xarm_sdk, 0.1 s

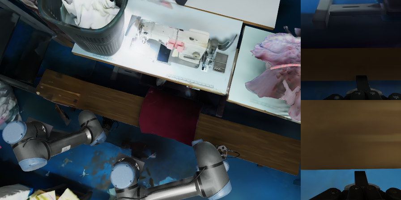R 303 -828 415, 27 -5 -96, 7 -100 7, 0. L 341 35 149, 82 7 -57, 9 -100 0, 0. Camera 170 -370 2155, 19 7 -98, 36 -93 0
right.set_servo_cartesian([302.9, -828.0, 414.5, 175.9, -15.2, 5.0])
right.set_gripper_position(3)
left.set_servo_cartesian([341.0, 34.8, 149.0, -179.7, -55.1, 4.8])
left.set_gripper_position(0)

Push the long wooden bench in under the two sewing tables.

right.set_servo_cartesian([306.6, -827.0, 413.5, 176.1, -15.1, 5.0])
right.set_gripper_position(1)
left.set_servo_cartesian([346.0, 34.7, 150.2, -179.9, -55.3, 5.0])
